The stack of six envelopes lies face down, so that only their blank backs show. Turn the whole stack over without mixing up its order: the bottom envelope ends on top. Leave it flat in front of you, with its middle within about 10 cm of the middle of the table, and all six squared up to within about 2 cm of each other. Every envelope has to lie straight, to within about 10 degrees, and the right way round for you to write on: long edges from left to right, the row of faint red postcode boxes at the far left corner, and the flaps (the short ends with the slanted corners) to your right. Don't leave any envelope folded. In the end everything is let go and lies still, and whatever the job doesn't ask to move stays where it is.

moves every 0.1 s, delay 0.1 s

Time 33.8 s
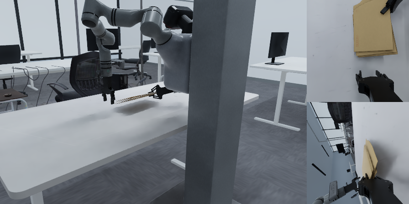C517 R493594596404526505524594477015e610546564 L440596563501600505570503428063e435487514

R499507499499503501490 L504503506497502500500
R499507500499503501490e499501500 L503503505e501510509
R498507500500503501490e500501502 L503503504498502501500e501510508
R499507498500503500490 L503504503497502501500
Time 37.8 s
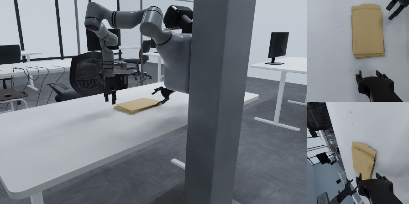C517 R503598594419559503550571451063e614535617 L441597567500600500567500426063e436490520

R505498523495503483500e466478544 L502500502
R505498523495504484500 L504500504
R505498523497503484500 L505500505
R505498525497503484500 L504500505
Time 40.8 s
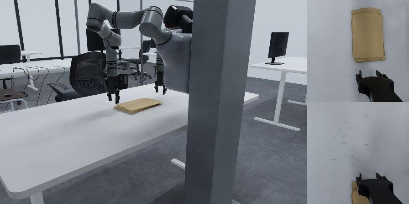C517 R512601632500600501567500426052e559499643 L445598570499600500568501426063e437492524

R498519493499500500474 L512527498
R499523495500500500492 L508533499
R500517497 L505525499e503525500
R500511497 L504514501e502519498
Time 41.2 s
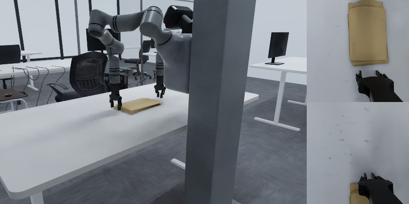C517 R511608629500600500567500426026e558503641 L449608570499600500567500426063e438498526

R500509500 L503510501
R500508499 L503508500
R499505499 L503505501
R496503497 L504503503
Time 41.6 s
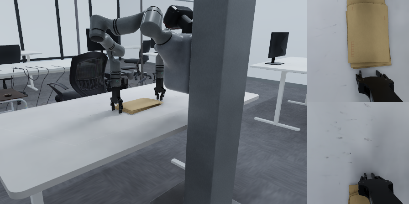C517 R511610629500600500567500426026e557505640 L449611570500600500567500426063e439502526

R494501495 L505501505
R492500493 L506500507
R492500493 L506500506
R491500493 L507501506e503507504
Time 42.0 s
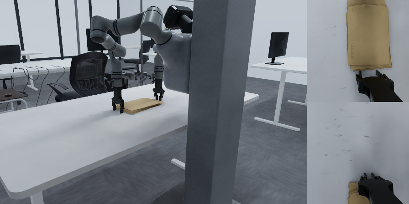C517 R508611626500600500567500426026e554506639 L452611572500600500567500426063e439503528

R491500493 L506501506e503508503
R494499496 L505501504
R495499496 L504500502
R494500496 L504500503
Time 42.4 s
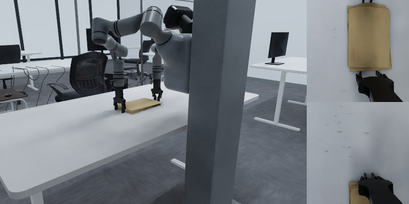C517 R506611624500600500567500426026e551506637 L453611573500600500567500426063e440505529

R493500495 L505500505
R493500495 L504500504
R493499495 L502500503
R495499496 L501500502
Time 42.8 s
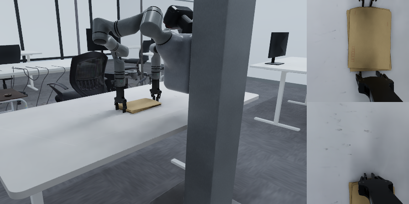C517 R504611622500600501567500426026e550506636 L454612574500600500567500426063e440505530

R498500499 L501500502
L501500502
L501499502
hold
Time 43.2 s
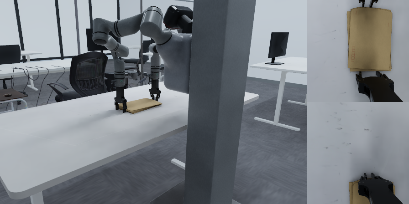C517 R503611622500600501567500426026e549507636 L454612575500600500567500426063e441505530

hold
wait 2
R503498500
R507496501
R514496496
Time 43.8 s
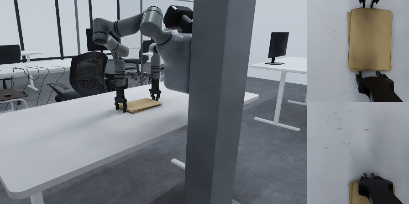C517 R504610621500600500568500426026e550506637 L454611575500600500567500426063e441505530

R519497489
R525498482
R527498480
R521499484
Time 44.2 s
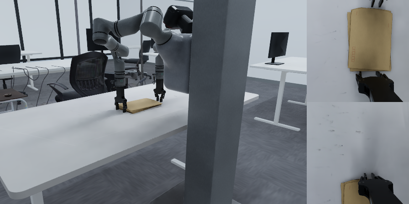C517 R513609613500600500567500426026e554505639 L454611575500600500567500426063e441505530

R519499482
R520499477e505509500
R518500479e505511499
R509501475
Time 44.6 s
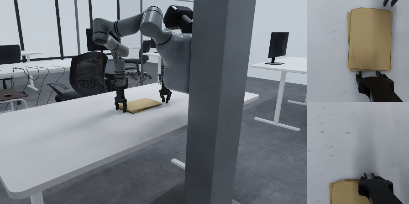C517 R520609605500600500567500426026e555507639 L454611575500600500567500426063e441505530

R503501468
R502501472
R493502479
R486502483
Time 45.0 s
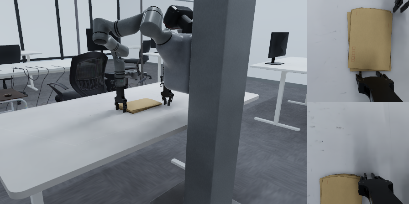C517 R520609595500600500567500426026e550511635 L454611575500600500567500426063e441505530

R484502482
R488502486
R490503493
R492504499
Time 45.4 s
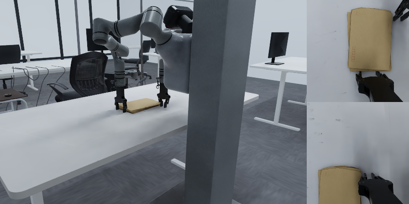C517 R514610589500600500567500426026e545513630 L454611575500600500567500426063e441505530

R492502503
R493500504
R496500503e502503500
R497500504e502503501
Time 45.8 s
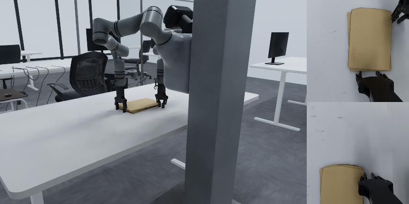C517 R512611590500600500567500426026e544513629 L454611575500600500567500426063e441505530

R497501505
R496500506
R496500505
R497500504
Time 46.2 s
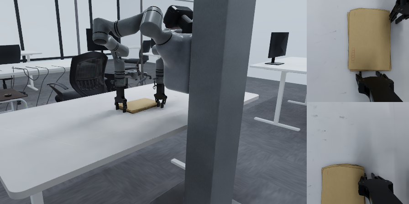C517 R511611592500600500568500426026e544513629 L454611575500600500567500426063e441505530

R498499503
R499499502
R499499502
hold
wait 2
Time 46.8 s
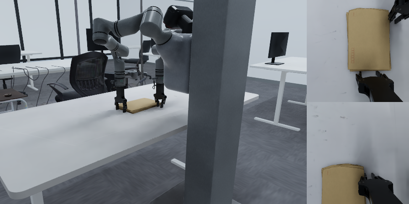C517 R510611592500600500567500426026e544513630 L454611575500600500567500426063e440505530

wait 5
R503499497 L498499497
R505498495 L495498495
R507488497 L493488493
R509478501 L493478494
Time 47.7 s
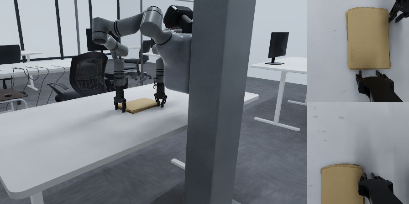C517 R512609591500600500567500426026e545511631 L453609573500600500567500426063e439502528

R512468511 L492467494
R516462519 L491459494
R519462529 L491456494
R520464533 L491456494
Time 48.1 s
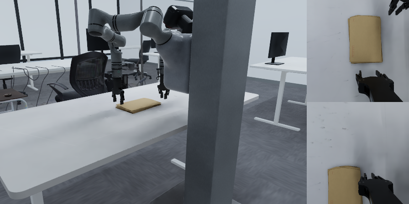C517 R518594597500600500568500427026e550504637 L451594571500600500567500426063e437494524

R513480522 L494474497e498489492
R505495508 L496492499e499500497
R502500500 L500502497
L501502498
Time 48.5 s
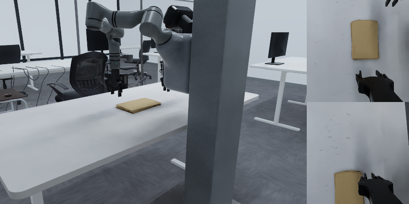C517 R521589602500600501567501426026e555498641 L449587570500600500567501426063e436490521

L501502499
L501502499
hold
hold
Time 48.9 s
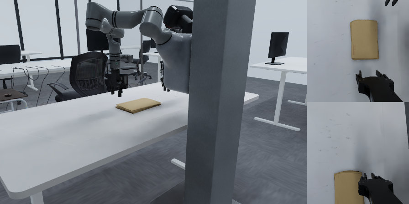C517 R521589602500600501567500426026e555498641 L449587570500600500567500426063e436490521

hold
hold
hold
hold
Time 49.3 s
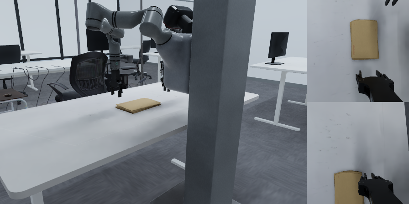C517 R521589602500600500567500426026e555498641 L449587570500600500567500426063e436490521

hold
hold
hold
hold
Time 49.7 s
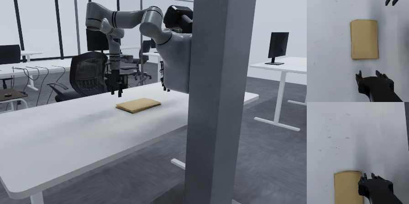C517 R521589602500600500567500426026e555498641 L449587570500600500567500426063e436490521

hold
hold
hold
hold
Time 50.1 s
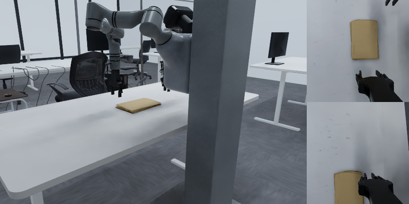C517 R521589602500600500567500426026e555498641 L449588570500600500567500426063e436490521

done
